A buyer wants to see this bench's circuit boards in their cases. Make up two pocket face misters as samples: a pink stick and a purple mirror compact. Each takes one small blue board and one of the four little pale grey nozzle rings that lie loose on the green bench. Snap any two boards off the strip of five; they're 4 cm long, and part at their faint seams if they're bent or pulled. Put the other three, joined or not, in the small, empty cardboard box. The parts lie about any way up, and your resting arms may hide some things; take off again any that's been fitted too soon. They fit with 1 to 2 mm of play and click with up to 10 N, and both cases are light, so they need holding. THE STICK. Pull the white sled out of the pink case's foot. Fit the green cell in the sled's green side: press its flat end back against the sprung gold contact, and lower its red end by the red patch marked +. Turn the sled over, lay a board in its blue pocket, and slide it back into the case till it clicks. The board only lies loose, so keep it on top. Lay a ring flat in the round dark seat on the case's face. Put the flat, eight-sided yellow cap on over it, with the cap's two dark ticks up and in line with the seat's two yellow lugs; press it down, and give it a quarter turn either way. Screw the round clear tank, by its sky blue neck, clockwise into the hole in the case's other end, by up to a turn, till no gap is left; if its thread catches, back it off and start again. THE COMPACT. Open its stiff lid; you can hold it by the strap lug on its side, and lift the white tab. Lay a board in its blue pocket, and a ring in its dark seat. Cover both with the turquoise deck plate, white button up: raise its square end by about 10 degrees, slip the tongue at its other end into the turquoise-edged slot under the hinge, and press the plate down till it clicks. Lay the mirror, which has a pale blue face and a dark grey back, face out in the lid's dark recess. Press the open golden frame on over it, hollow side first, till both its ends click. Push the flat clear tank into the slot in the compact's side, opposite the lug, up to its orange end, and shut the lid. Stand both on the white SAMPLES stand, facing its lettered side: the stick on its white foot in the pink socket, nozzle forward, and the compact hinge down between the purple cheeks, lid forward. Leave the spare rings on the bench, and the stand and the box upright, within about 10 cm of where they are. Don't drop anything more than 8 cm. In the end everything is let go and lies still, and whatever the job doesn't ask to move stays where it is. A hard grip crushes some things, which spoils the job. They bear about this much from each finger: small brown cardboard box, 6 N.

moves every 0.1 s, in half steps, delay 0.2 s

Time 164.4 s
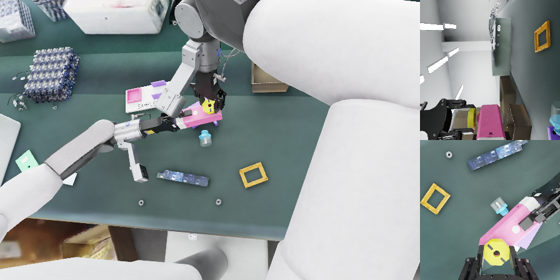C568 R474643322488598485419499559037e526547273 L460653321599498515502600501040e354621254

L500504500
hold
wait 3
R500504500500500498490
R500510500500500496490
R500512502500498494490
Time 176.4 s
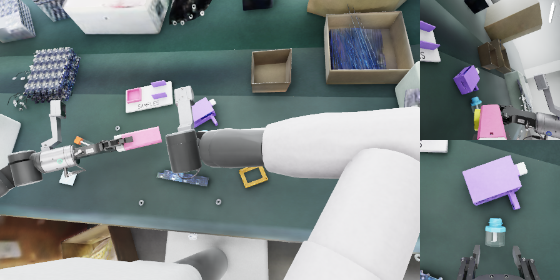C568 R464673310496593537599500511049e540582270 L417652306590531530536408487040e322586228

L500498502492498496490
hold
hold
hold
hold
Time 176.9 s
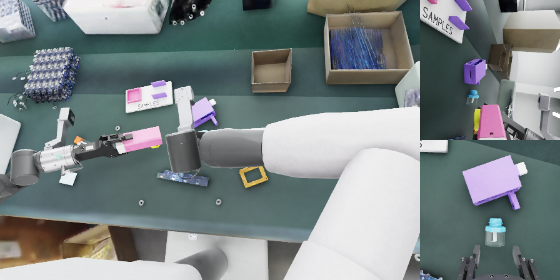C568 R464673310495593537599500511049e540582270 L417652306590532529527405518040e322587229

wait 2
R500506502
R498510504
R498512506
R498510506
R500510506
R500510506
R500512506
R498512506
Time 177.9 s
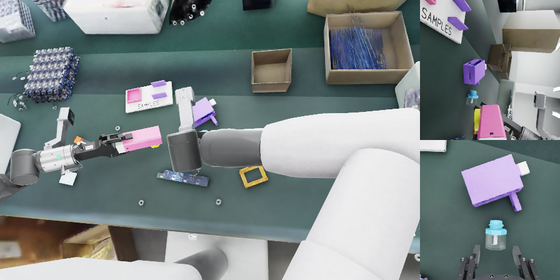C568 R464675311495593537599501511049e539583270 L417652306590531529527405518040e322587229

R498512506
R498512506e500516496
R500514506e500518496
R500512504
R500510506
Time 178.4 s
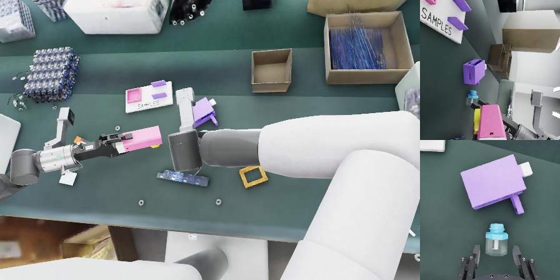C568 R463678312495593537599500511049e538585270 L417652306590531529527405518040e322587229

R498510508
R498512506
R500514506
R500514506
R500510504
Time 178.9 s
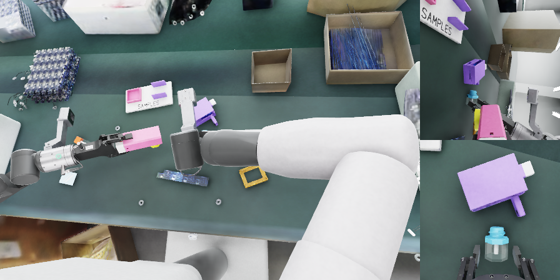C568 R463681313495593537599501510049e538587270 L417652306590531529527405518040e322587229

R498508504
R498510504
R500508504
R500504502
hold
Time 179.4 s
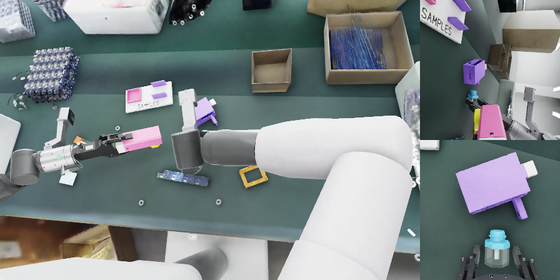C568 R463683314495593537599501510049e537588270 L417652306590531529527405518040e322587229

hold
R500500502502500500472
R500500500502500500472
R500500498500500500482
R500500498500500500488
